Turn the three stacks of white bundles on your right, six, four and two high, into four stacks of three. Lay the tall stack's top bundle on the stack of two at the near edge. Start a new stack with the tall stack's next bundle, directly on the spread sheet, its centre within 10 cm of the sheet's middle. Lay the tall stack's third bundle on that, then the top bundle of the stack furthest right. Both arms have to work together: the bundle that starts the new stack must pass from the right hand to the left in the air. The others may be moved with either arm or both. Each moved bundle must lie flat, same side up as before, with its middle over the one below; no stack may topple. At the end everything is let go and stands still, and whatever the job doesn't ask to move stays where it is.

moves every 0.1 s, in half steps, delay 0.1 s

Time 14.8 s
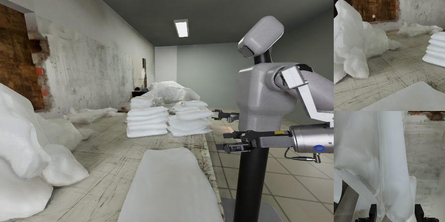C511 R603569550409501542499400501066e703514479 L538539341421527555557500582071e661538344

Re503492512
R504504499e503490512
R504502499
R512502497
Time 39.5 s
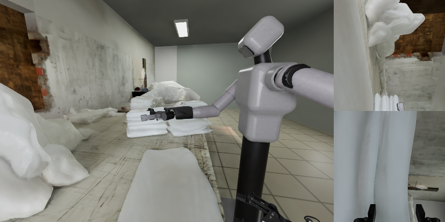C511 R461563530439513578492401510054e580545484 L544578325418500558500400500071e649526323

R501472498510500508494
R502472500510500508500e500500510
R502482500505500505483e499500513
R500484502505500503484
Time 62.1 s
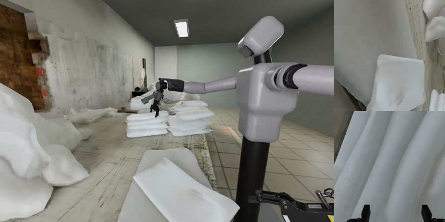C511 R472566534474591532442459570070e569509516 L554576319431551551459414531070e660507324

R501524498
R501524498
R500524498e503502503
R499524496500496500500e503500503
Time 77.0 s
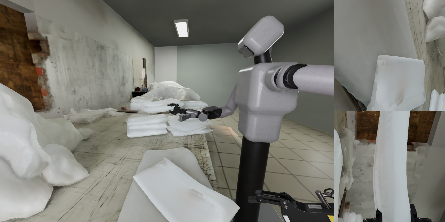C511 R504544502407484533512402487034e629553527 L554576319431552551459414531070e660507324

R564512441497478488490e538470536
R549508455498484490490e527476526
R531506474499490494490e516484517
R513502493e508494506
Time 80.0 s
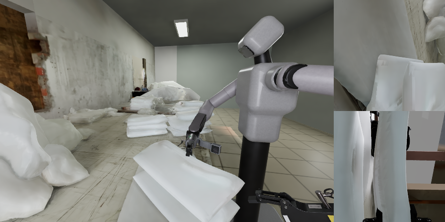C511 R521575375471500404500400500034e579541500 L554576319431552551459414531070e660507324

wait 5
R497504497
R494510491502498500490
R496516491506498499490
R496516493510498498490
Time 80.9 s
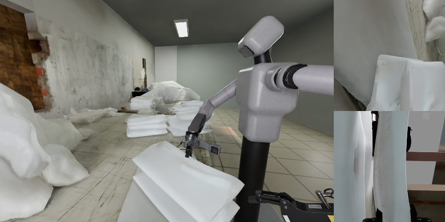C511 R520577375472501404500400499034e579541499 L554576319431552551459414531070e660507324

R499518494513498495490
R499518496517500496490
R500506494521500495514
R499494494523500494500
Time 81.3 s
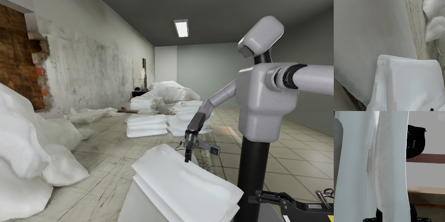C511 R520581373473514405495401486037e577539498 L554576319431552551459414531070e660507324

R497492497525500494516
R497488495523500494508
R496488493527500493513
R498490492531500492510
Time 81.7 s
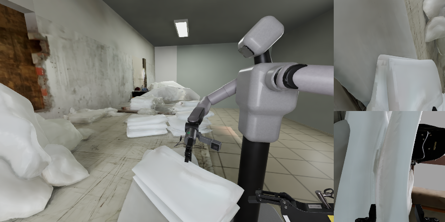C511 R520581372474532409490405470054e574534499 L554576319431552551459414531070e660507324

R502486491530498495514
R502488491528498495510
R506490500516500498506
R513490509
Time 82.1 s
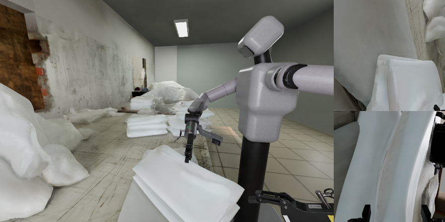C511 R520580371476551417486414451069e570528498 L554576319431552551459414531070e660507324

R517500518
R517504520
R519504518
R519506518
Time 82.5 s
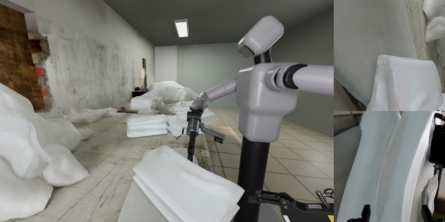C511 R524578374476551417486414451070e570527501 L554576319431552551459414531070e660507324

R514506513
R511506512
R512504514
R512504514
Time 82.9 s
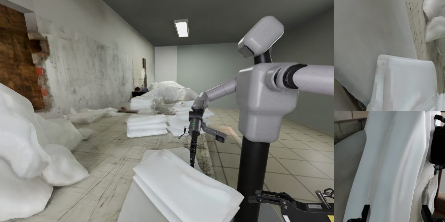C511 R526578376476551417486414451070e571527504 L554576319431552551459414531070e660507324

R511498512e510508514
R511492512e508506515
R508484508
R506480507
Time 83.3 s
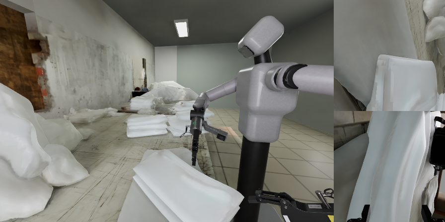C511 R528577378476551418486414450070e572528507 L554576319431552551459414531070e660507324

R504476507
R502476508
R500486506
R499496502
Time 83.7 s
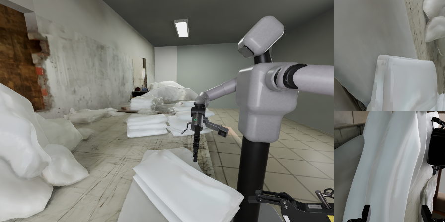C511 R529573379476551418486414451070e572526508 L554576319431552551459414531070e660507324

hold
hold
R497496503497502497500e503504505
R494484508488506493500e514514513
R485468516477510489500e527528526
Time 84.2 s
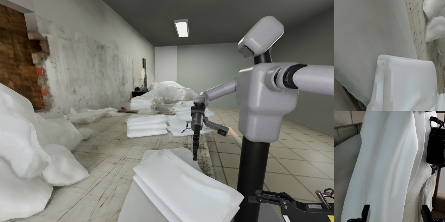C511 R529571379476550417484413453070e573527510 L554576319431552551459414531070e660507324

R476454529465516484500e542542537
R459440551454524483500e559550547
R446434581448530482500e576556555
R432436618446536482500e591554560
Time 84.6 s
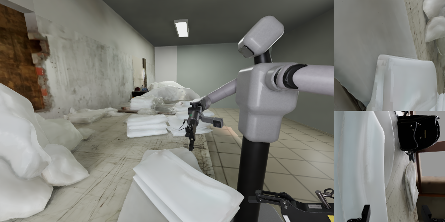C511 R522559386469528409471406481070e582534517 L554576319431552551459414531070e660507324

R424440657445544485500e607548564
R425448696446548489500e619538565
R436458730451550494500e628524565
R452464753458554498500e631508564
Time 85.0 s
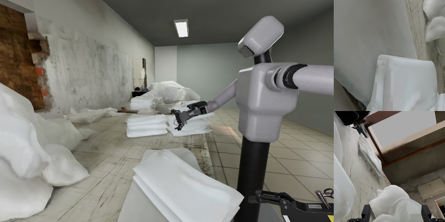C511 R507544420443495418466411529070e603542529 L554576319431552551459414531070e660507324

R475462764464554503500e630488560
R502460757471548509500e623472556
R523454740481544513500e612456551
R539442713485538514500e600442545
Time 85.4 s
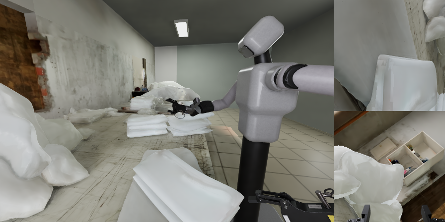C511 R502533472419473448488421560070e626540541 L554576319431552551459414531070e660507324

R546432678489532515500e582434541
R550430642496524516500e566432535
R547430606498516515500e550434529
R539436575500512515500e534440522
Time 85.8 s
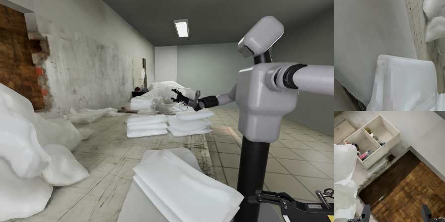C511 R512515509415457470513427567070e642527549 L554576319431552551459414531070e660507324

R532444548501508512500e523448517
R523460527500504508500e516460513
R514478513e508476506
R505494503e503490503
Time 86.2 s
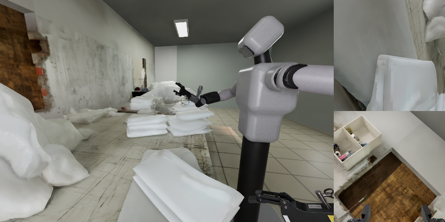C511 R516506517417451474521429567070e646519552 L554576319431552551459414531070e660507324

hold
hold
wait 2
R501502504e502502500
R500504525504504501500e506504499
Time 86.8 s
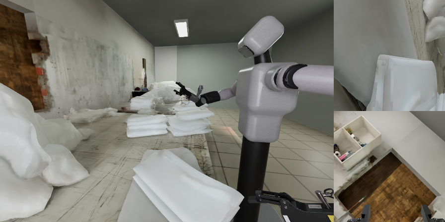C511 R517505517417451473521428567070e647518552 L554576319431552551459414531070e660507324

R500510558509512504500e509506496
R501516588514518505500e515508494
R508522615519522503500e521508493
R518526640523528502500e527508491
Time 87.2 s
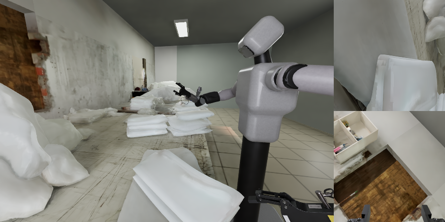C511 R517507529416451476528424559070e649519551 L554576319431552551459414531070e660507324

R532534661525532500500e532508488
R549542680528536497500e536506487
R572546697531540492500e540502486
R595548707532542486500e546498485
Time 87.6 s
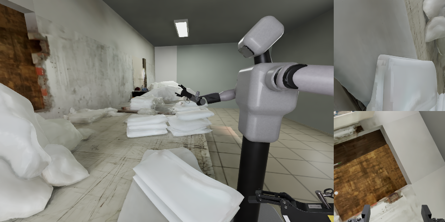C511 R526514566411456487539413531070e657520549 L554576319431552551459414531070e660507324

R620548709531542482500e547494482
R647544709530544478500e547488482
R672538700527544475500e549484482
R690528685524544471500e549478482
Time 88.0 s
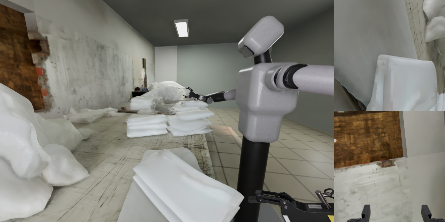C511 R554522606405470505530405501070e666518545 L554576319431552551459414531070e660507324

R702516666520544472500e547476480
R707504644518542473500e543472481
R703494620514540474500e537470485
R689484595511536477500e533470485
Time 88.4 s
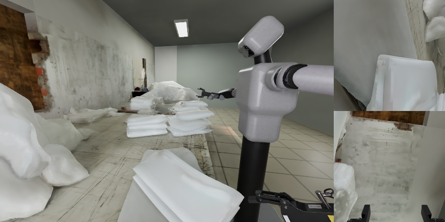C511 R589524632405485527511402484070e673514542 L554576319431552551459414531070e660507324

R669482573509530479500e526474487
R639480554506524484500e518478491
R604480536503518489500e515482492
R563486519502512493500e511488493
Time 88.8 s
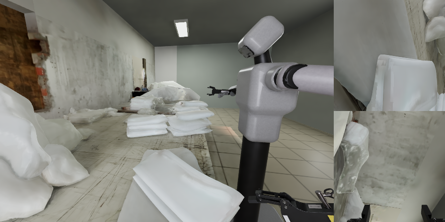C511 R619521646410495544494403478070e678509540 L554576319431552551459414531070e660507324

R527494508501506498500e507496496
R509500502
hold
hold
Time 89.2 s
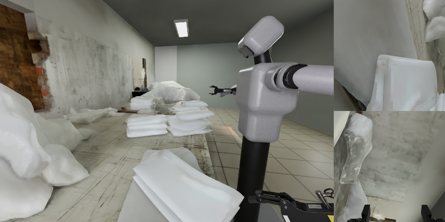C511 R624520647412497547492403478070e679508539 L554576319431552551459414531070e660507324

hold
R507520502496502501500e500510498
R515574500486508503500e498536492
R513636495475512506500e496566483
R498672482469510510500e485584481
R473662474472506511500e475580483
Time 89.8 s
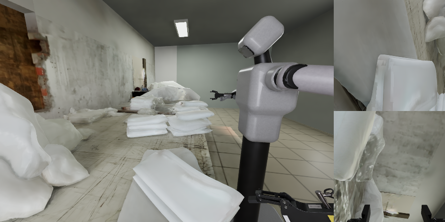C511 R627538647414501552493401490070e678515537 L554576319431552551459414531070e660507324

R468612479480504509500e479556489
R481546490491502506500e490526494
R495510497
hold
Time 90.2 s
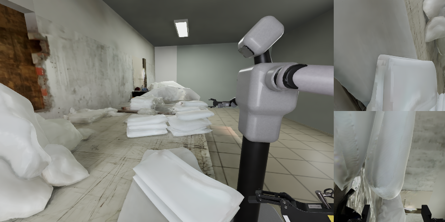C511 R623557643415503553497400502070e675525535 L554576319431552551459414531070e660507324

hold
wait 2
R491502506
R484502512
R479502516
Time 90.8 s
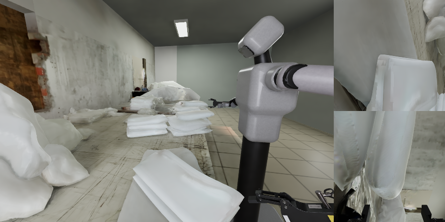C511 R622557644416503554497400502070e674525536 L554576319431552551459414531070e660507324

R479500514
R479500514
R479500514
R476500512
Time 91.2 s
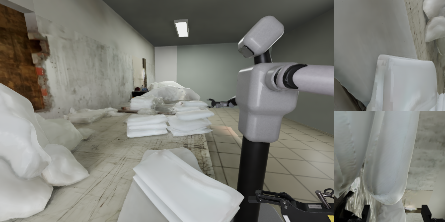C511 R618557647416503554497400502070e671526539 L554576319431552551459414531070e660507324

R476500512
R479502514e482490517
R479500514e480488517
R478504512
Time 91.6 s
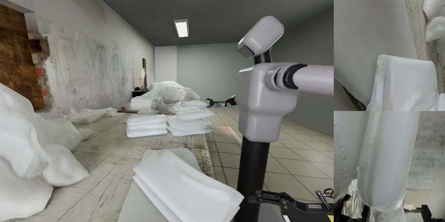C511 R614557649416503554498400502070e667525541 L554576319431552551459414531070e660507324

R479500514
R476500512
R476498512
R485498508500500500474
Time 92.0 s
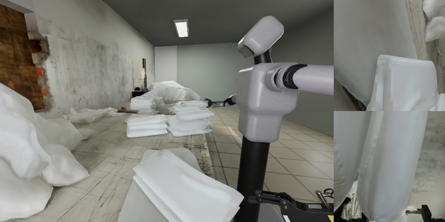C511 R610558652416504554497400502070e662525544 L554576319431552551459414531070e660507324

R495496503500500500474
R500498500500500500483
R500498500500500500485
R500498500500500500485
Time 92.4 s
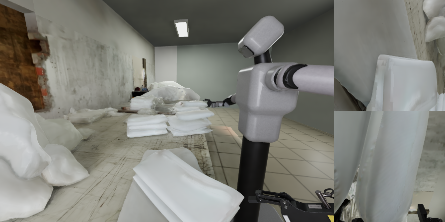C511 R609558653416504554497400502059e661525545 L554576319431552551459414531070e660507324

R500498500500500500485
R500490500
R500482500
R500476500500498502490
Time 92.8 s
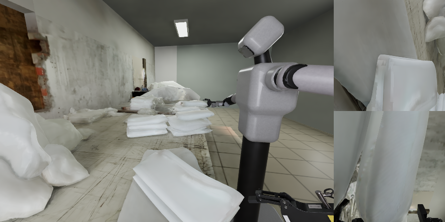C511 R609557653416504554497400502059e662524544 L554576319431552551459414531070e660507324

R502478500
R500476500
R498476499
R500478498
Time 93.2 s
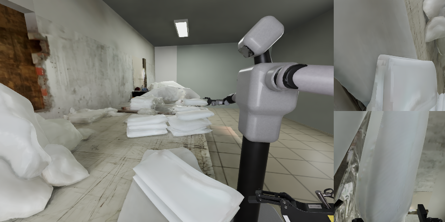C511 R609552653415503553498400502059e664523544 L554576319431552551459414531070e660507324

R501478498502500501490
R502478500
R500478500e516480500
R500484500e513482501
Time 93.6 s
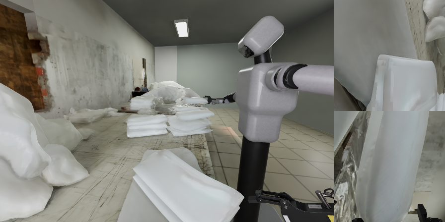C511 R609547653416501554499400501059e667522543 L554576319431552551459414531070e660507324

R497502495
hold
hold
hold
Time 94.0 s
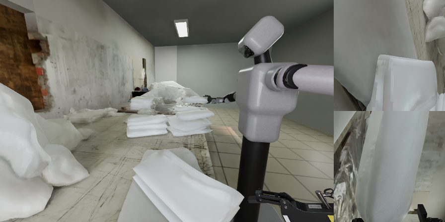C511 R609546652415502553498400501059e668520543 L554576319431552551459414531070e660507324

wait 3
R484500496500498500490e498500500
R442502482500490502490e489504505
R382502457499478502490e478506510
R323494429501466504490e467508515
R280482396503458505490e459506518
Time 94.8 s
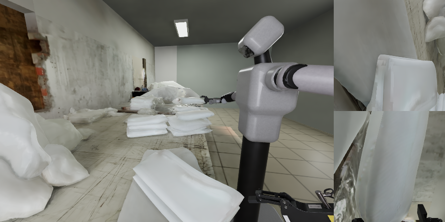C511 R593548647411502545498400501059e666520544 L554576319431552551459414531070e660507324

R257472359504452507490e453504520
R249458319504444507490e448500523
R259444284506440507490e444494524
R281430258510440508490e444488524
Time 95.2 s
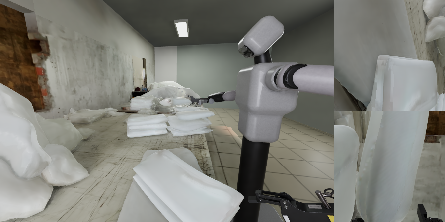C511 R546543616401499512501400499059e657521548 L554576319431552551459414531070e660507324

R377450345508464506490e467492515
R402450337507464504490e470488514
R393450279511456501490e461480516
R401432226512444505490e457472519
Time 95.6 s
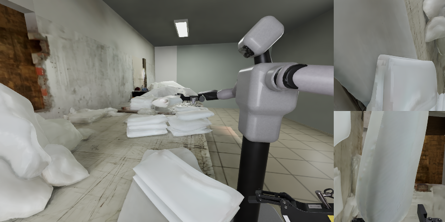C511 R517534578402497481504400494059e649519551 L554576319431552551459414531070e660507324

R442440240512448505490e461468518
R474452265513456503490e470468514
R500462292511462501490e478468512
R518472324508466500490e484470508
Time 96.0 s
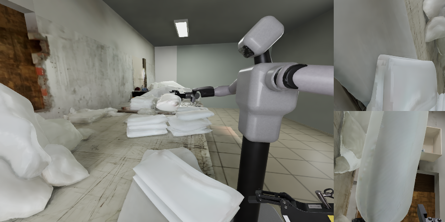C511 R507524523415499447509401488059e642512554 L554576319431552551459414531070e660507324

R526480364508474500490e487474507
R523484403506482500490e493482504
R515492445504490499490e497490503
R505496480e498494500
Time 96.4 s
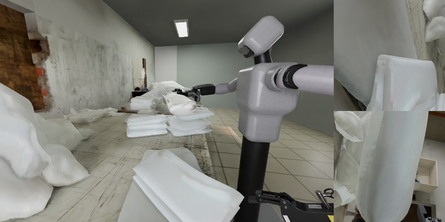C511 R511522503423501436511402485059e641509556 L554576319431552551459414531070e660507324

R501498496
hold
hold
hold
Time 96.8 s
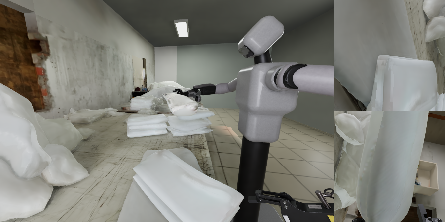C511 R512522501423502436510402484059e640509556 L554576319431552551459414531070e660507324

R496502501498500500490e498508499
R486516501494506500490e493522496
R473540499487512499490e486540493
R462564487483516496490e478558487
R455580470480518493490e468572479
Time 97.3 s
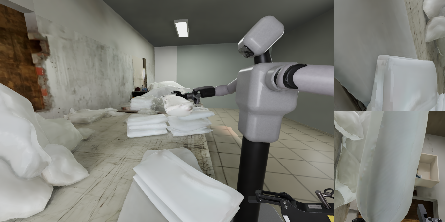C511 R508527501419499441509401490059e638514554 L554576319431552551459414531070e660507324

R452594446477518491490e458582471
R450604416477516489490e445586462
R455606379478514487490e432586451
R465598342483508488490e421582441
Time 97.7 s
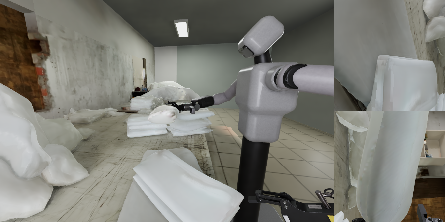C511 R498547490411497454502400503059e629529548 L554576319431552551459414531070e660507324

R480586311489502488490e415574431
R494570293493496489490e409562424
R511552281498492492490e407550418
R527534285503490497490e409536416
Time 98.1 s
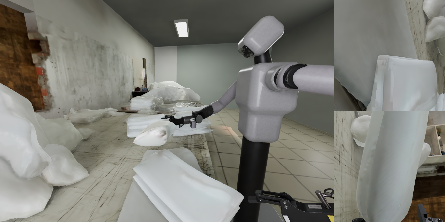C511 R494565454410502457493401510059e613543534 L554576319431552551459414531070e660507324

R542516296507488502490e415522416
R551502316510486506490e422512420
R553494342510486508490e435504428
R549492374510488508490e448500439
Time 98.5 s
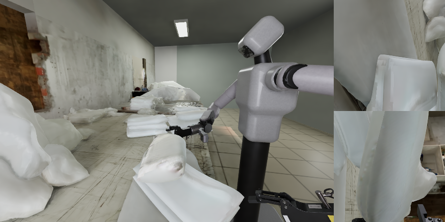C511 R502568417413503451494400504059e597548519 L554576319431552551459414531070e660507324

R539492410508492508490e462496454
R526492446504494507490e476496471
R511494477e491498488
R501498496
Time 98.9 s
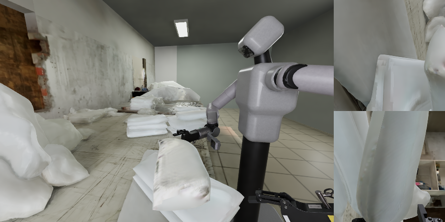C511 R509567401415502447498400500059e591548511 L554576319431552551459414531070e660507324

hold
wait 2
R500506500
R501512498500502500490
R503516497
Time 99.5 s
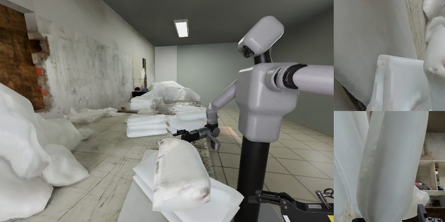C511 R509568401415501447499400499059e590548510 L554576319431552551459414531070e660507324

R505512497
R504512499
R505512497
R505512497
